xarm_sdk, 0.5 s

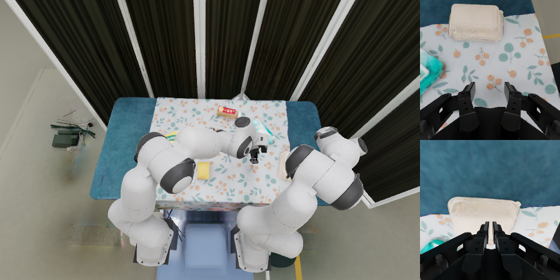R 379 -539 101, 6 38 -92, -99 13 -2, 8. L 396 -264 139, -7 -38 -92, -99 15 1, 50. Camera -104 -12 1237, 47 1 -88, 5 -100 2
right.set_servo_cartesian([379.4, -539.1, 100.5, -178.9, 22.5, -96.9])
right.set_gripper_position(78)
left.set_servo_cartesian([395.9, -263.6, 139.3, 179.3, -22.5, -98.6])
left.set_gripper_position(499)

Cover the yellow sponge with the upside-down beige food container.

right.set_servo_cartesian([389.7, -564.3, 87.7, -179.8, 26.8, -99.4])
right.set_gripper_position(80)
left.set_servo_cartesian([413.6, -345.4, 109.9, 179.8, -25.9, -99.3])
left.set_gripper_position(500)
